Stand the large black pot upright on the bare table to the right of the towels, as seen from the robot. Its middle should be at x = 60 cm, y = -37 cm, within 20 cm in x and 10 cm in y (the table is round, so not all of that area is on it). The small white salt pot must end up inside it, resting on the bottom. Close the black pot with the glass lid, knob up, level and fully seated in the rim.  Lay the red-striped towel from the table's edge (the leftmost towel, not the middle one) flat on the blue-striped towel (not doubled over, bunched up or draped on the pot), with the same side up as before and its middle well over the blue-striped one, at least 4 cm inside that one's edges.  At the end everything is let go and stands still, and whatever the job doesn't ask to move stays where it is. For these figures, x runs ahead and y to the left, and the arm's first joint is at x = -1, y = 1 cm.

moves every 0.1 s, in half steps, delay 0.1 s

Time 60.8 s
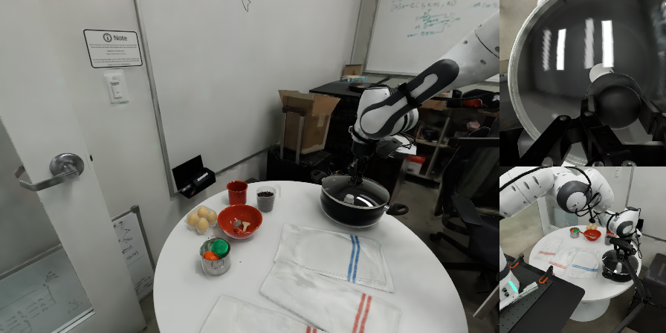C527 R601620449500600498429499430046e645489362

R501512506
R501510504
R501508504
R500508502
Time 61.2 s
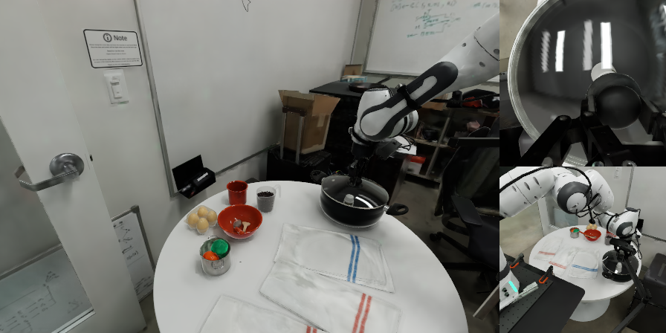C527 R601621450500600499429499429046e645489363

R500506502
R500506502
R500506502
R500506502
R500486502500500500522
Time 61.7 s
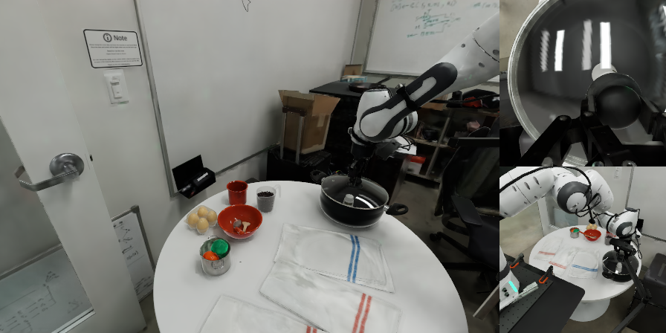C527 R601621450501600500430500429046e644489362

R500466502500500500522
R492428489500500500522
R486392472500500500515
R472400439498498498506
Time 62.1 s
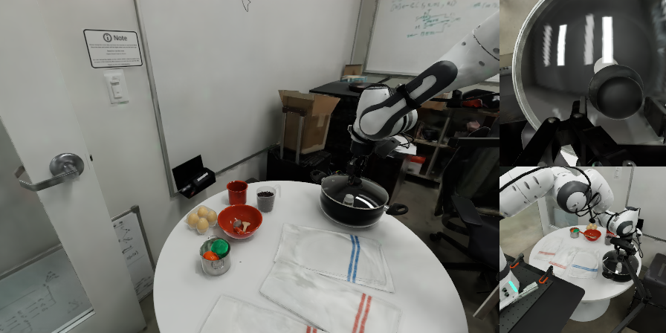C527 R599618452500600502430501429065e644488362

R464420406494498497500
R460448382491496495500
R478470396493500495500
R481480398494498497500
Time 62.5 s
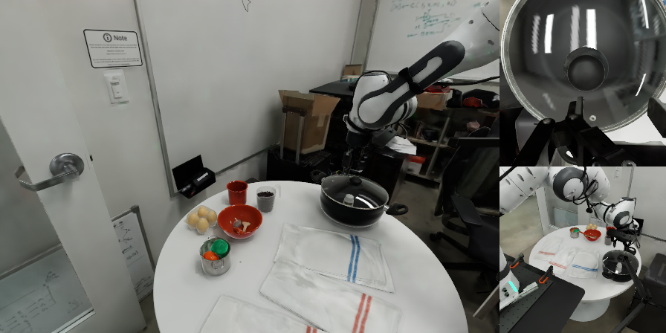C527 R591609446499600503432501426068e642479359

R483484397496498497500
R478482392496496497500
R486480407496498497500
R481480404495498495500
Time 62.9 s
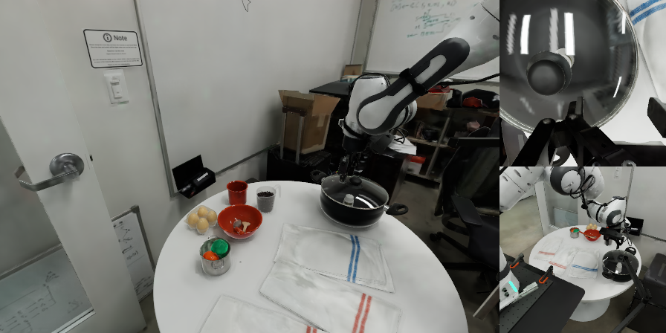C527 R584610436498600502435501424068e639475356

R479482402495496495500
R472486395497496496500
R484484411
R484488409497498496500
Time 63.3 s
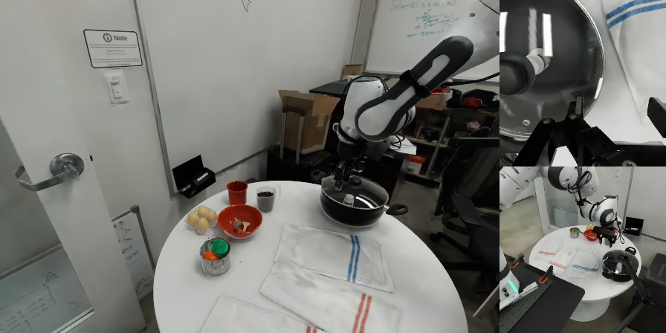C527 R577611426498600502439501421068e636472353

R484490407495496495500
R479494400495496495500
R487492415497498496500
R485496415497498496500
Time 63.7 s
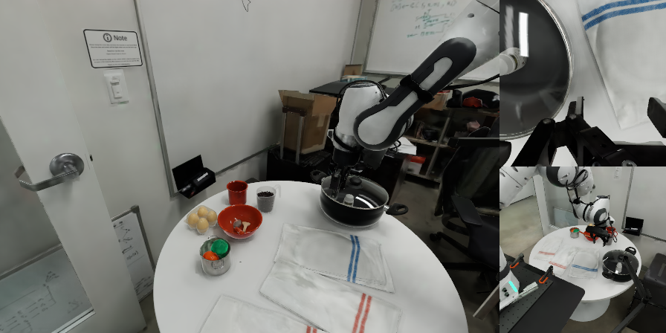C527 R571613416499600501442500419068e632471351

R483498414497496496500
R480502406497496494500
R488498421
R485502419497498494500
